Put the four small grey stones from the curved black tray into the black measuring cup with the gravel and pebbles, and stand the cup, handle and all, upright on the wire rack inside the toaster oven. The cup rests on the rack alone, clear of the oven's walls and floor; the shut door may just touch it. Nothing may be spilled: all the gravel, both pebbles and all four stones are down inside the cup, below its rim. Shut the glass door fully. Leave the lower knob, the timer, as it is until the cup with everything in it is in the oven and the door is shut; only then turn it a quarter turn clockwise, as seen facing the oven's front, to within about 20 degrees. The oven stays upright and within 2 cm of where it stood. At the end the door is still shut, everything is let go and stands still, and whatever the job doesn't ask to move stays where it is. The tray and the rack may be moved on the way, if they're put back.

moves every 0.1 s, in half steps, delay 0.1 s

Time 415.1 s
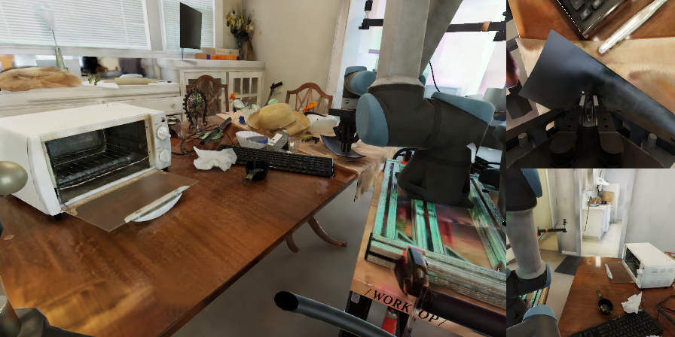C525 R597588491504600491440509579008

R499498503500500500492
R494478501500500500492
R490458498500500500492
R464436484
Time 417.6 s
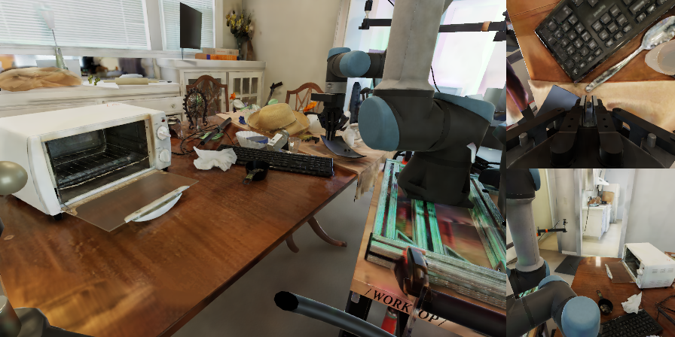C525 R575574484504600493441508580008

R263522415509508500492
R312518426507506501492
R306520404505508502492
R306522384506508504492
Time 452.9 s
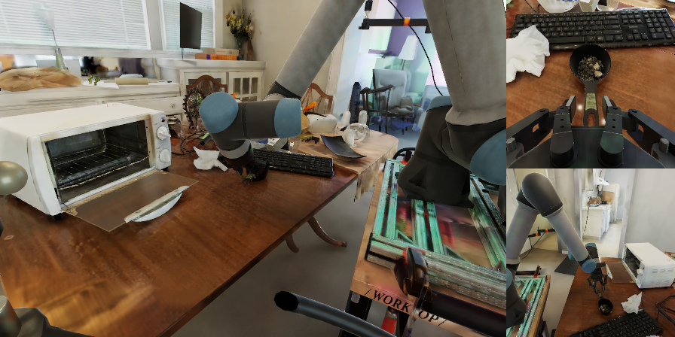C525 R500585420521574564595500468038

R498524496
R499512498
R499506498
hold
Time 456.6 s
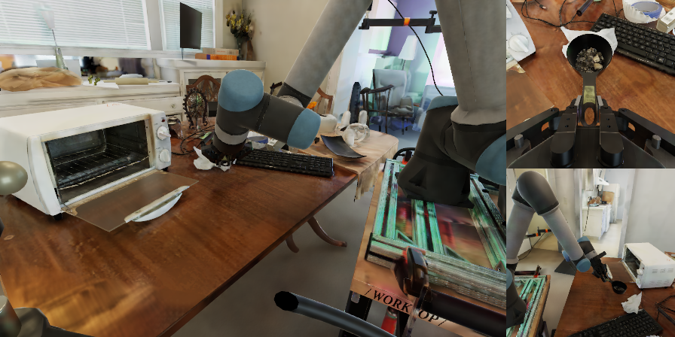C525 R482573413482575564596500527019

R470480487500458500490
R469480486500456500490
R472482487500460500490
R469480486501460502490
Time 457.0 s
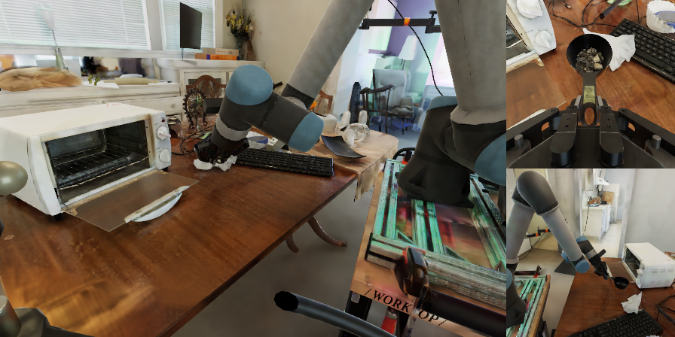C525 R478570411471575560590500544019

R467480486501458502490
R470482487501462502490
R469480486500460500490
R467478486500458500490
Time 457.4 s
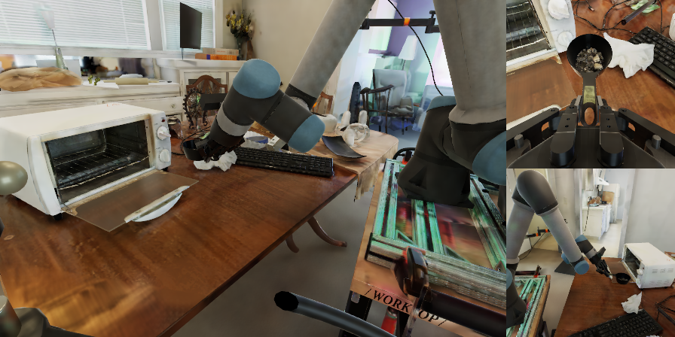C525 R474568409461574554581500559019

R470480487500460500490
R467478486500460500490
R467478485500458500490
R467480485500460500490
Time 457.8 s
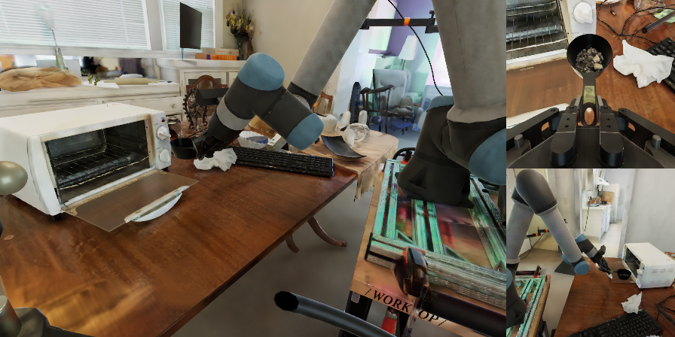C525 R470565408452575546570500572019

R469480486500462500490
R471480485500464500490
R472480487501468502490
R473482488501470502490
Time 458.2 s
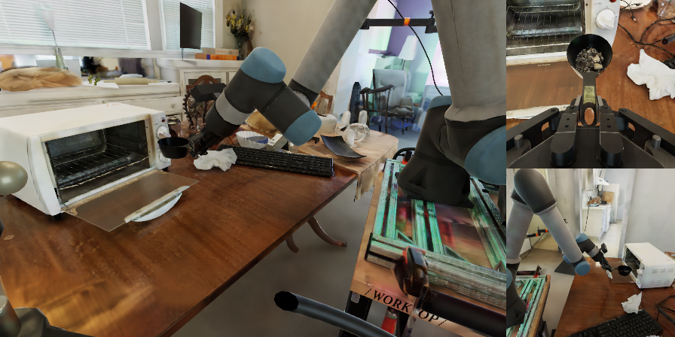C525 R466563405445575538557500582019

R476484491501476502490
R479484492501480502490
R480486494501482502490
R482486495500484500490
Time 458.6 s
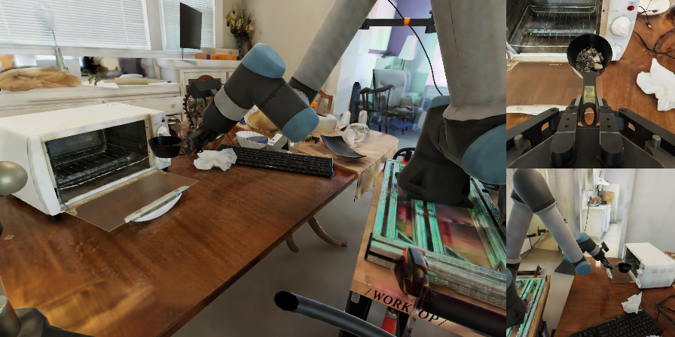C525 R463561404441575532548500588019

R482486495500484500490
R483488497500486500490
R485488496500486500490
R488490497500488500490
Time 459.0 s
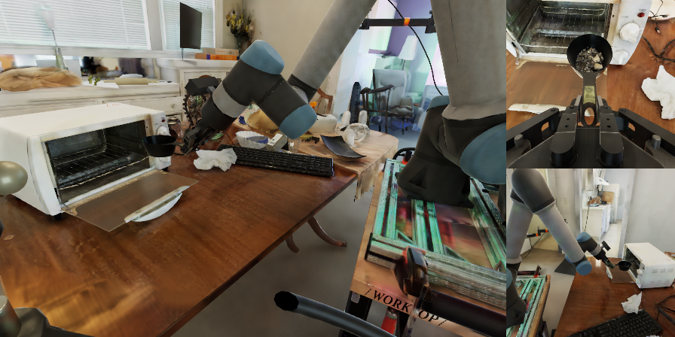C525 R461560403439575528542500591019

R488492497501488502490
R489492496501490502490
R490494498501492502490
R491494500500494500490
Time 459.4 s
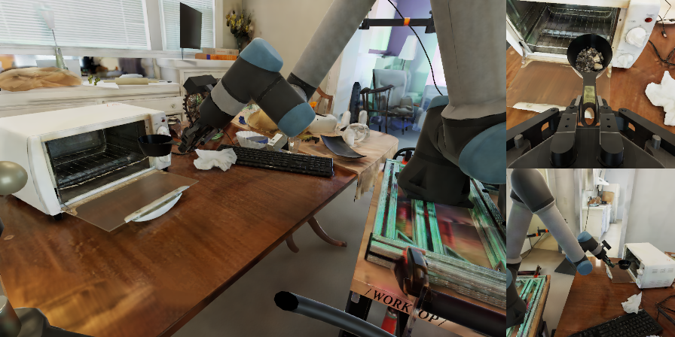C525 R459559402438574525537500593019

R491494500500494500490
R491494500
R493494499500494500490
R493494499500494500490
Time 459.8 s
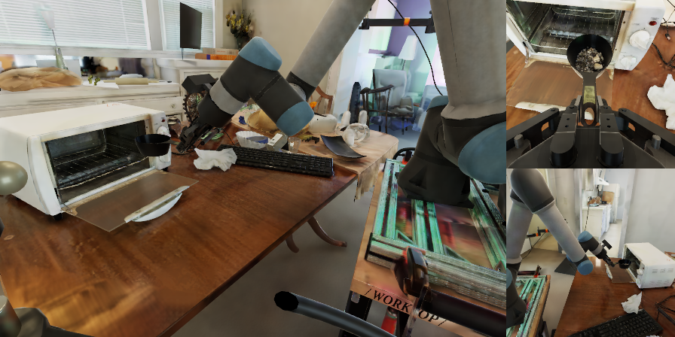C525 R458558402437575523534500594019

R493494499500494500490
R493494499500494500490
R493494499500494500490
R493494499501494502490
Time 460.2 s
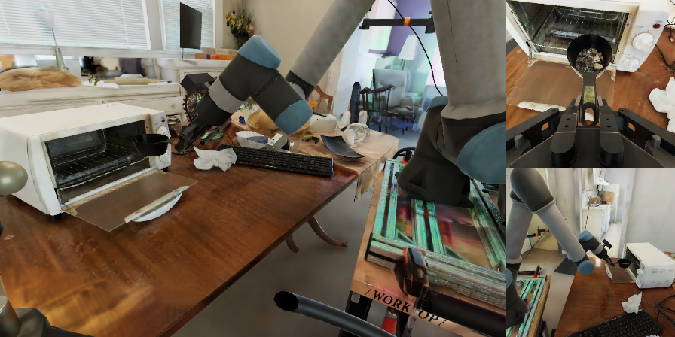C525 R458558401437575521532500595019

R494494501501494502490
R494494501
R494494501
R496496502
